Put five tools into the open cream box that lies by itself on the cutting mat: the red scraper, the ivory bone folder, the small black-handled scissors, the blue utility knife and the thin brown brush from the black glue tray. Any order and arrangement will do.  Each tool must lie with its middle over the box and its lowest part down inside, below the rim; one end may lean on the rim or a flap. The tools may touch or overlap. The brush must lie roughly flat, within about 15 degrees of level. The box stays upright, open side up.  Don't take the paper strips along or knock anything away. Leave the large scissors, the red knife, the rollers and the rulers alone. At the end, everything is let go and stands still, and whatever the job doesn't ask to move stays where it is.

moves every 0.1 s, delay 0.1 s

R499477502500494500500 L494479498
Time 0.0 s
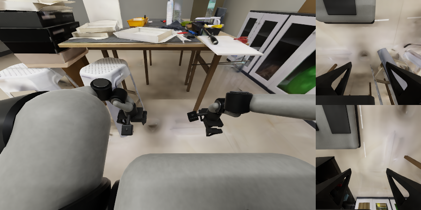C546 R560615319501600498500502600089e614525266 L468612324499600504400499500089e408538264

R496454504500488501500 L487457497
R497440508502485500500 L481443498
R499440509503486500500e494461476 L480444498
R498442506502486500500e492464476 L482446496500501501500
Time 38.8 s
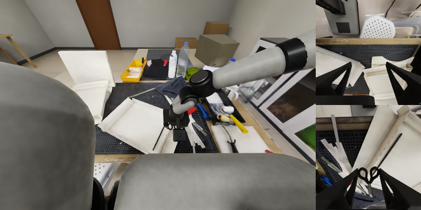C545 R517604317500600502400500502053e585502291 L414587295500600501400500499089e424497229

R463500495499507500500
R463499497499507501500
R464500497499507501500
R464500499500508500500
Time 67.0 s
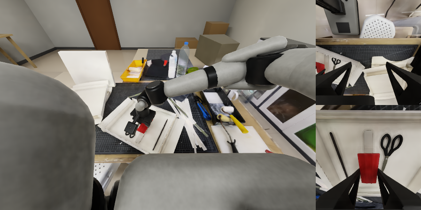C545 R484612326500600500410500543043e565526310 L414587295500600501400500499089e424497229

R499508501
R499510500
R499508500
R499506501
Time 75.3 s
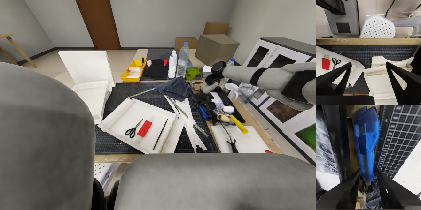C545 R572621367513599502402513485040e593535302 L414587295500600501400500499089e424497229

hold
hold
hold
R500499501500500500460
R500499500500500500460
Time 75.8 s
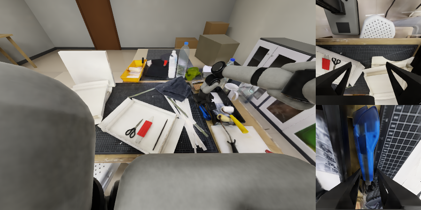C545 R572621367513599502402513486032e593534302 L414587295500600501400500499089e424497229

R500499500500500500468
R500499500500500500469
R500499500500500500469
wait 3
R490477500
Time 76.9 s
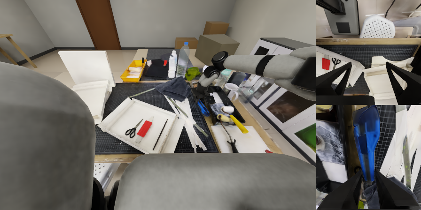C545 R563607366513599501402513488032e591525301 L414587295500600501400500499089e424497229

R471487484500508499490
R471494481500508500490
R473495483500508500490
R473495483500509500490
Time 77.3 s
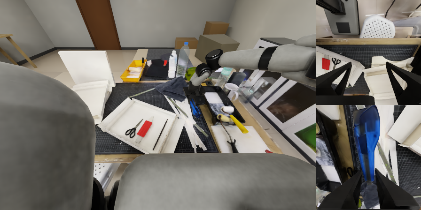C545 R550604359513599500401512498032e590518299 L414587295500600501400500499089e424497229

R473496482500508499490
R471496481500508500490
R472496482500508500490
R471497481500508500490
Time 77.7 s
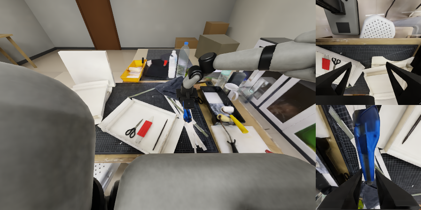C545 R538603351512599498402513513032e588515298 L414587295500600501400500499089e424497229

R469498480500508500490
R469497479500507500490
R469497479500507499490
R469498480499508499490
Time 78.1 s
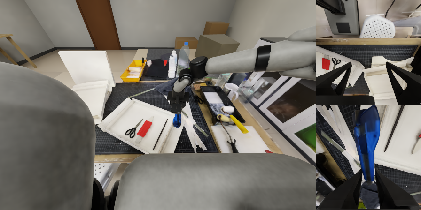C545 R527603345512599498404512523032e586513299 L414587295500600501400500499089e424497229

R469498479499507500490
R470498479499507500490
R470498479499508500490
R469498479500508500490
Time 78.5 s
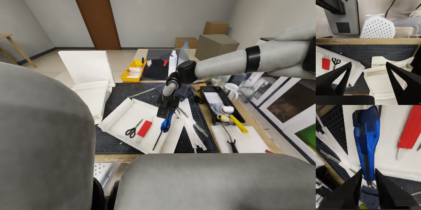C545 R515603337512599496407512535032e581513301 L414587295500600501400500499089e424497229

R469499478500507499490
R470505478499507500490
R472510479499506500490
R481519484499503500490
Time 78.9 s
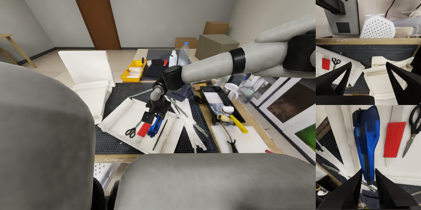C545 R503604330512599495412513547032e575514305 L414587295500600501400500499089e424497229

R488523488
R494522493
R497511500
R498508500
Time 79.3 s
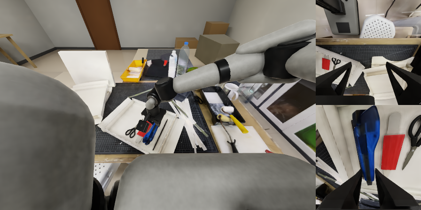C545 R499612326512599494413514547032e570519308 L414587295500600501400500499089e424497229

R499510500
R500512500e500511503
R500509500
R500507499
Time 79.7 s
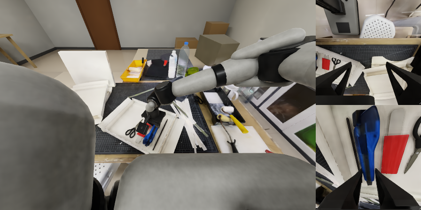C545 R498616326512599494413513547032e570522308 L414587295500600501400500499089e424497229

R500505500
R500505500
R500506500
R500506501
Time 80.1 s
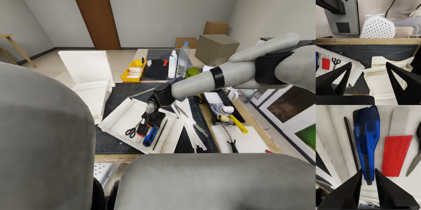C545 R498618326512599494413513547032e569524309 L414587295500600501400500499089e424497229

R500504500
R499502500
hold
hold
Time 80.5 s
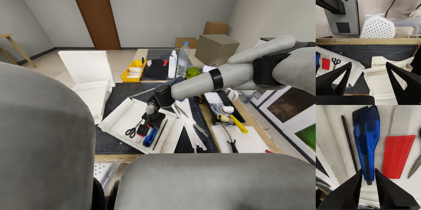C545 R498619326512599494413513547032e569524309 L414587295500600501400500499089e424497229

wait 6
R501499500500500500516
R501499500500500500516
R500499500500500500514
hold
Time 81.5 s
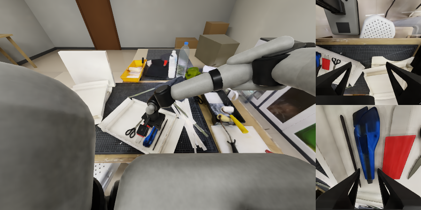C545 R498619326512599494413513547044e569525309 L414587295500600501400500499089e424497229

hold
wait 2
R499477500
R497455501
R498441499
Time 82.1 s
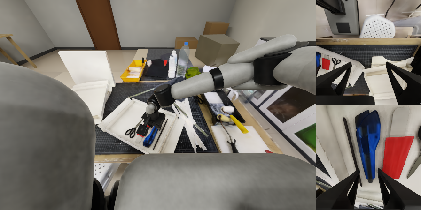C545 R497612326511599493413513547045e570521308 L414587295500600501400500499089e424497229

R503443496
R508446489
R508445489
R506466493
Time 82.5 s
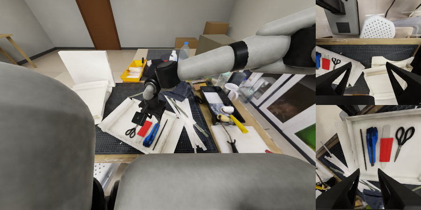C545 R498593323511599493413513548045e574511304 L414587295500600501400500499089e424497229

R504488498
R502500497
R501499497
R501499497
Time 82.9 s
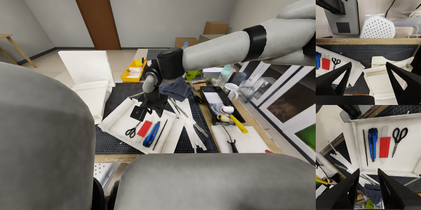C545 R499587323511599495413512548045e576506301 L414587295500600501400500499089e424497229

R501499497
R501499498
R501499498
hold
hold
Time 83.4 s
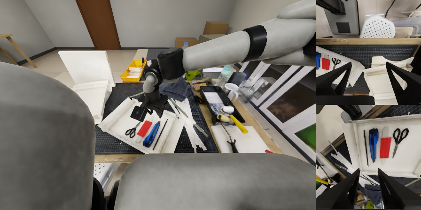C545 R499587322511599494413512548045e576506301 L414587295500600501400500499089e424497229

hold
hold
hold
hold
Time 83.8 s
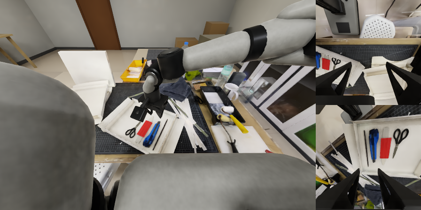C545 R499587322511599494413513548045e576506301 L414587295500600501400500499089e424497229

hold
hold
hold
hold
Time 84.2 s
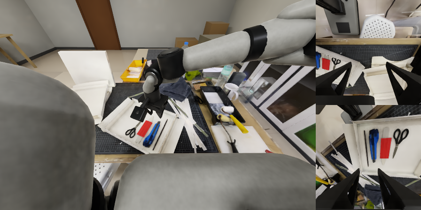C545 R499587322511599494413513548045e576506301 L414587295500600501400500499089e424497229

hold
hold
hold
hold
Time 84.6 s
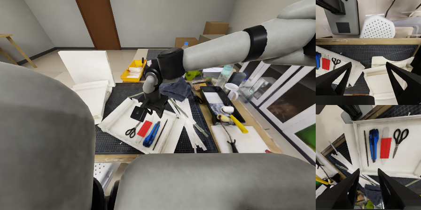C545 R499587322511599494413513548045e576506301 L414587295500600501400500499089e424497229

done
